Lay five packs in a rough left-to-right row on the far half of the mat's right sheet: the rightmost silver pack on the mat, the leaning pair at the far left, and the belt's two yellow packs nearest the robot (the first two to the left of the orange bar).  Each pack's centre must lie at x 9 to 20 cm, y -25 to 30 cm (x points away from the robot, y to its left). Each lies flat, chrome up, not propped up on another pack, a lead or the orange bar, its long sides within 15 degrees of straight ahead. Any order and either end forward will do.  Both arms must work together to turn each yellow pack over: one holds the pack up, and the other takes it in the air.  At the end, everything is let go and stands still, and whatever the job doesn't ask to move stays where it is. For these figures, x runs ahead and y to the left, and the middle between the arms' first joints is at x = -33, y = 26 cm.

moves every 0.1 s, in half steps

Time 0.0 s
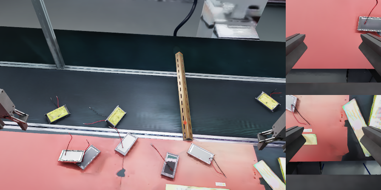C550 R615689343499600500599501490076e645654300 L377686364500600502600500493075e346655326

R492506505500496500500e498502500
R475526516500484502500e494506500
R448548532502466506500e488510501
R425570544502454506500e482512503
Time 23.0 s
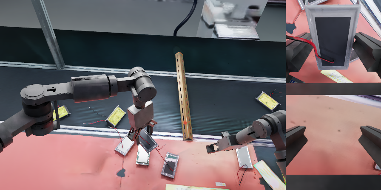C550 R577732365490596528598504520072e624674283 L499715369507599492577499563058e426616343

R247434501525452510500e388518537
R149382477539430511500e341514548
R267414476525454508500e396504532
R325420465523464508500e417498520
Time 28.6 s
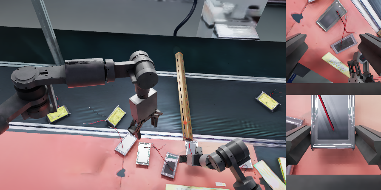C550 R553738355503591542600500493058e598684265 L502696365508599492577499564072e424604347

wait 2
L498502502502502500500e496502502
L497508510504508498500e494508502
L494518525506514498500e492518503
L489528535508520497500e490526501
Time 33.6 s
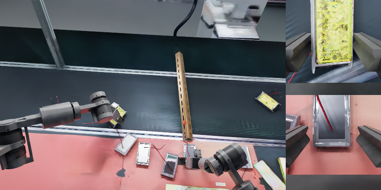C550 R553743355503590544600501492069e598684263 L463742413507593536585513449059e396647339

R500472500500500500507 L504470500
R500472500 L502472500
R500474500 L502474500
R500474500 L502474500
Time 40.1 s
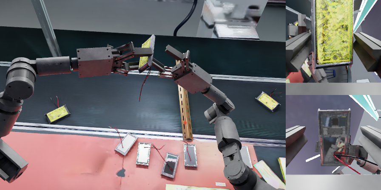C550 R506616392420442513446580526072e564656308 L502614383595513527520405475059e381661329

R480488504
R480486504
R480486504
R478486504
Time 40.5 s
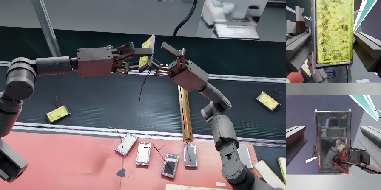C550 R502614392420441513446580525072e562655308 L502614383595513527520405475059e381661329

R480486504
R480486504e502502500
R484488503e506504500
R488490501
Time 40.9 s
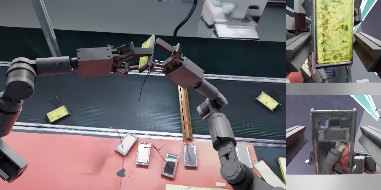C550 R498610393420442513446580525072e561654308 L502614383595513527520405475059e381661329

R492494501498498500472
R498498500498498500472
R500500500500500500479
R500500500500500500487
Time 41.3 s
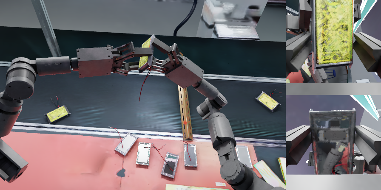C550 R498610393420442513446580524058e561654308 L502614383595513527520405475059e381661329

R500500500500500500487
R500500500500500500487
L500500502500500500516
L500500500500500500516
L500500500500500500514
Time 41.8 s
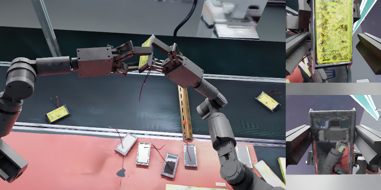C550 R498610393420442513446580524058e561654308 L502614383595513527520405475070e381661329

L500500500498500502506
L492498497
L484496495
L484498495
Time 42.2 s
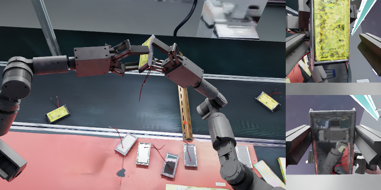C550 R498610393420442513446580524058e561654308 L500613382595513527520405475072e380661329

L484498497
L486498499
L488498499
L488498497
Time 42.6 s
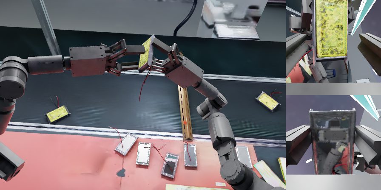C550 R498610393420442513446580524058e561654308 L498613382595513527520405475072e378661329

L484492497
L480488498
L478486500
L478486500
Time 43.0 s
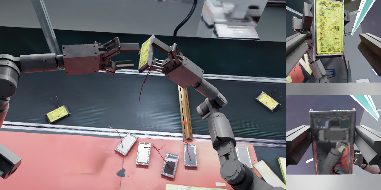C550 R498610393420442513446580524058e561654308 L493610381595513527520405475072e375660330

L488492499
hold
hold
hold
R498512498500500494490e506502500
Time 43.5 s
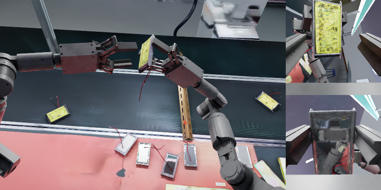C550 R497611393419442513446581524058e562655308 L492610381595513527520405475072e374659330

R491544493500498478490e520512500
R489592485501494458490e540522501
R496644480497492438490e560530497
R514694477494494420490e576538492
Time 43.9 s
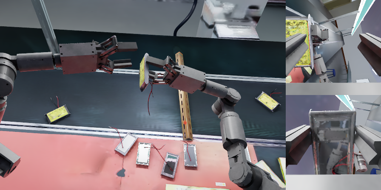C550 R496634389404475509478595521058e571659307 L492610381595513527520405475072e374659330

R548740476491498406490e593544485
R592774471486502397490e604546476
R642782467484508393490e610540469
R691776459485512389490e617536463
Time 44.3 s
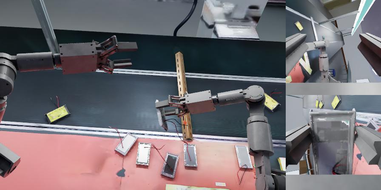C550 R519691383415551511552585510058e593668302 L492610381595513527520405475072e374659330

R731748454490514390490e621528457
R749702453492516400490e615518455
R751656451497516408490e609512452
R727606454502514422490e595504455
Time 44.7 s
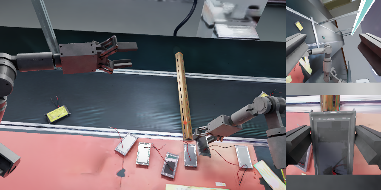C550 R569731373471595515596529497058e615672293 L492610381595513527520405475072e374659330

R693568459505510435490e581500460
R644538469504508454490e560496469
R585518481502504474490e535496483
R530506494501500490490e512498493
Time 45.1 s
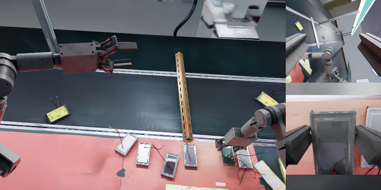C550 R594739368500598518600501493058e627672288 L492610381595513527520405475072e374659330

R504500500
hold
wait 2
L500506504502500502500e498502498
L501526512505500508500e494500498
